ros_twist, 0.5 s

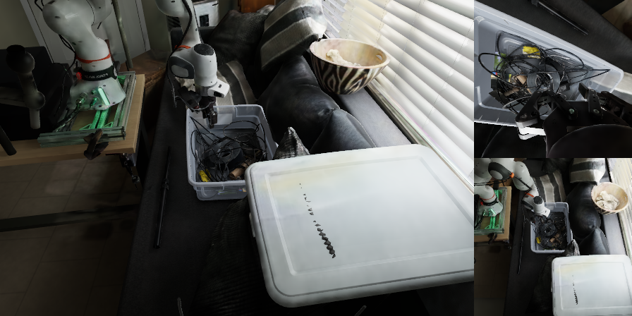R 402 -69 -103, -1 16 -99, -33 93 15, 65. Camera 366 -1152 624, 11 75 -66, 99 -15 0

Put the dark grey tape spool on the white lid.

twist: {linear: {x: 0.041, y: 0.033, z: -0.173}, angular: {x: -0.33, y: -0.21, z: 0.00}}
gripper: {position: 0.065}
